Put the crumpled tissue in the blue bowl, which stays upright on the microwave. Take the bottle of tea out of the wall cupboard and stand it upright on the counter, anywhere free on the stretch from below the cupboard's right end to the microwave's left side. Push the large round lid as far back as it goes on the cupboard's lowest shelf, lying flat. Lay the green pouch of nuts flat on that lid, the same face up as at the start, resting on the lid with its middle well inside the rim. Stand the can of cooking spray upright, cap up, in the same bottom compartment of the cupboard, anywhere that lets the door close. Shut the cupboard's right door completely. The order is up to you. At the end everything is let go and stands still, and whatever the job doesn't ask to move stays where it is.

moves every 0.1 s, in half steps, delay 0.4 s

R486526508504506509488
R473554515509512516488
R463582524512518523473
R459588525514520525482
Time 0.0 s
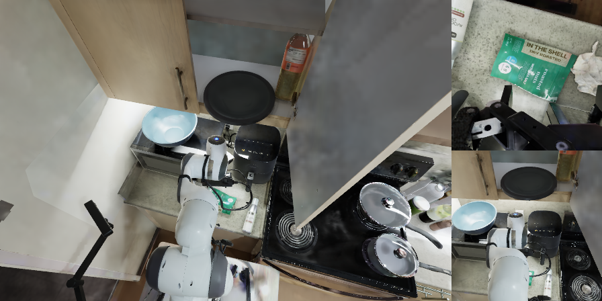C558 R486765361497599484400497502089e472662258

R456586529515520527466
R457586527515520527475
R454586528515520527468
R456586529515518527477
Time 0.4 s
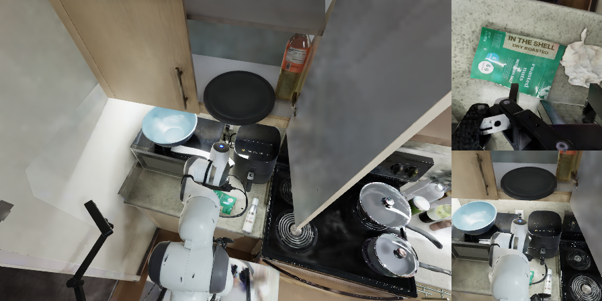C558 R480777364484598491402485512072e473662261

R458584529515518527470
R458582529515520527479
R465566526513516521477
R474552522512512514487
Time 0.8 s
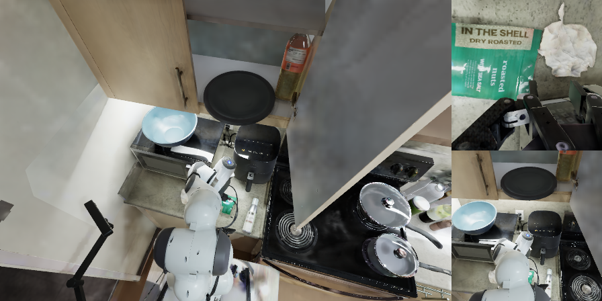C558 R470797369462592506411462525030e475664274

R487522516507506507491
R497506508
R502496502
R500496500
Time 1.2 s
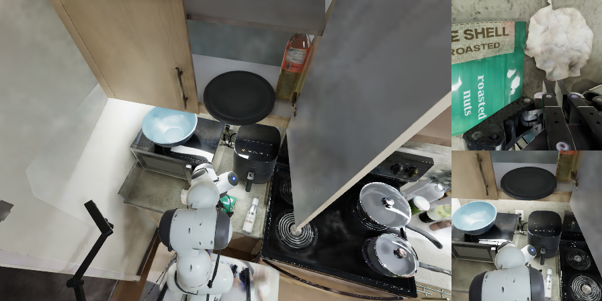C558 R462812374450585518421447531004e474668287

hold
hold
hold
hold
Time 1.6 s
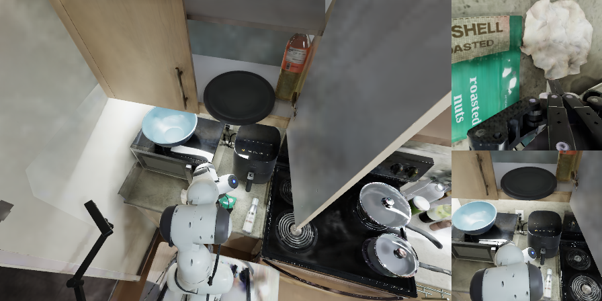C558 R462813375449584520422446531000e474669289

hold
R499522506
R498546510
R500558512
R501552508
R488526488502504500500
R477516469
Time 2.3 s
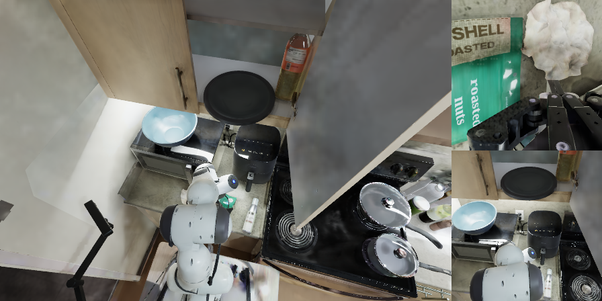C558 R462816375449584519422446531000e474670292

R469508456502506500500
R467502457502506500500
R465500459502506498500
R463500459500506498500
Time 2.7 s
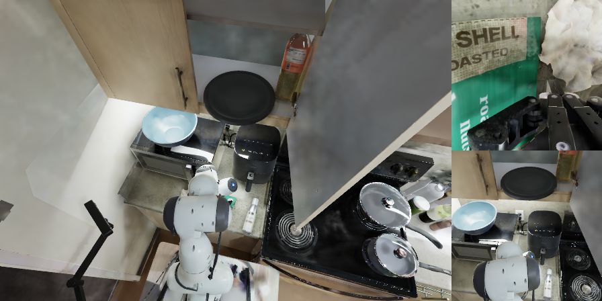C558 R459824372449584520423445532000e474673298

R458500462500506498500
R458500464500506500500
R457500470502508500500
R452500471502508498500
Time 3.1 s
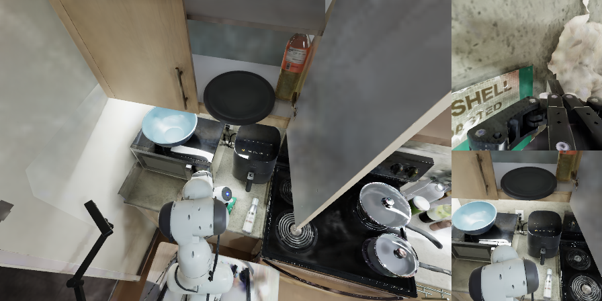C558 R452824363450584522424445535000e471671294

R452500475502506498500
R449500479500506498500
R458496484
R464494485500504498500
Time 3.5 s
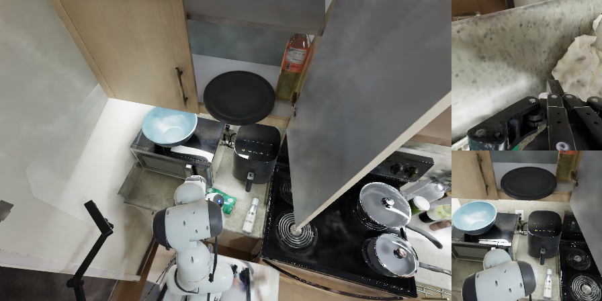C558 R443824356451583525426445539000e468669290

R494472497502500502514
R521454508503494505514
R530458534505482515527
R520476548508474522518
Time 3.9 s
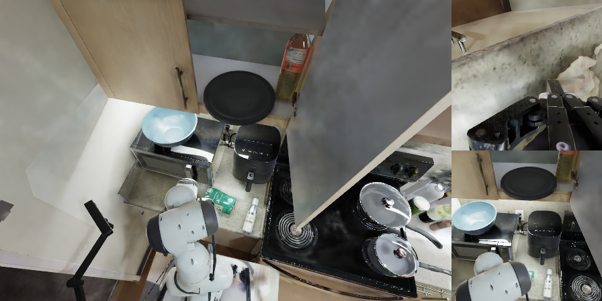C558 R433823353452584526427445541000e466668287

R516496558506474523528
R516496556507476519521
R505494527504486509512
R501498508
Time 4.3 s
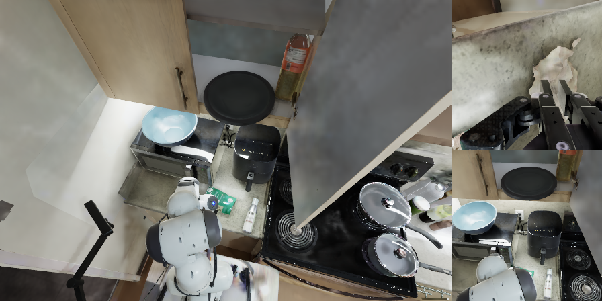C558 R436815357444579525428439532018e468666282

R495502493
hold
R502500502
R502502502
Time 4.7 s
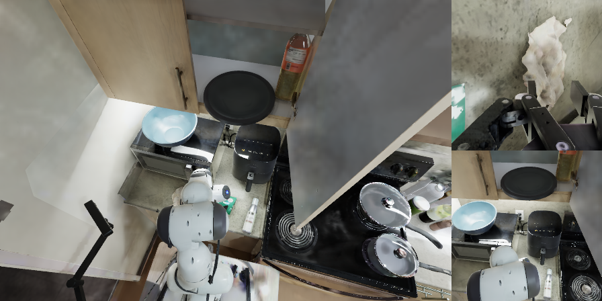C558 R439815365433572519431430521042e472669290

hold
hold
hold
hold
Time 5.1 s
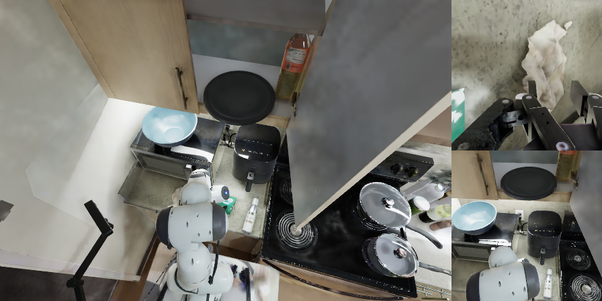C558 R438814365433572520431431521042e472669290

hold
R507508518500496502500
R514516535500490502500
R515528541500490502500
R510532532500492500500
R491522515
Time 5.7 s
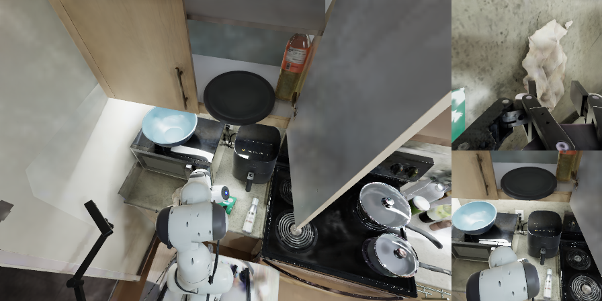C558 R439815365433572520431430520042e472669291

R482514507
R477506504
R475502504
R474498508
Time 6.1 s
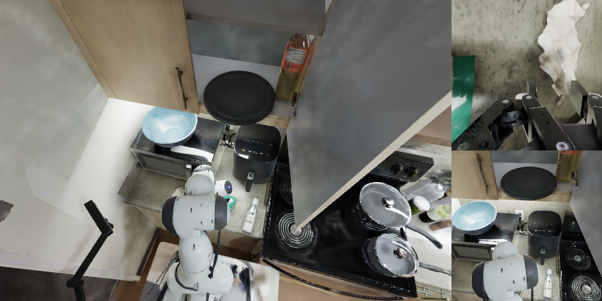C558 R441820372432571516430430516042e473674300

R475498506
R483504503
R491506503
R495506503500500500486
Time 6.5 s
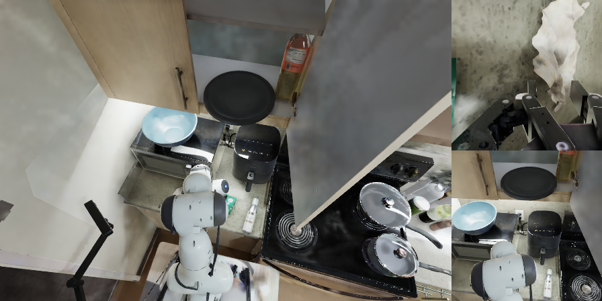C558 R435821374432572516430430515042e472675302

R493506503500500500486
R491506503500500500479
R491508503500500500489
R493504503500500500472
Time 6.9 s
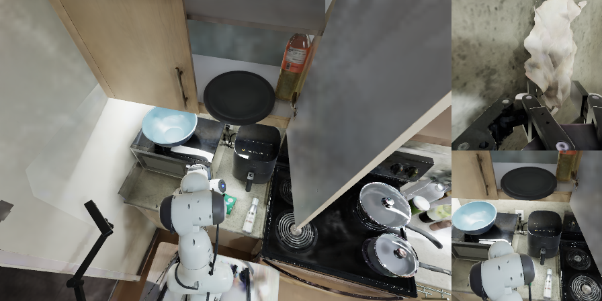C558 R433822374432572516430430516041e471676303

R494502501500500500480
R496502497500500500481
R498502498500500500481
R500504498498500500481
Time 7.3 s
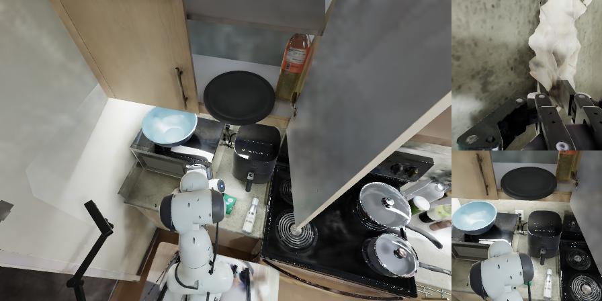C558 R431823375432571516430430516019e470677304

R500504498
R500504498
R500504498
R500502498
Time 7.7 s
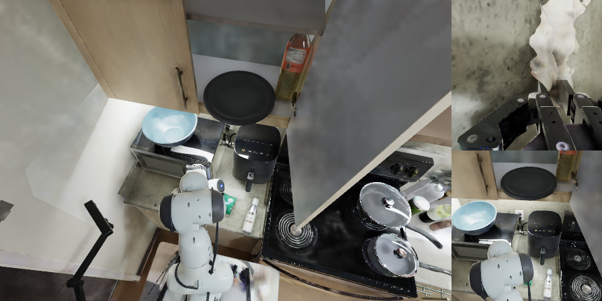C558 R431823375432571516430430516019e470677304

hold
hold
hold
hold
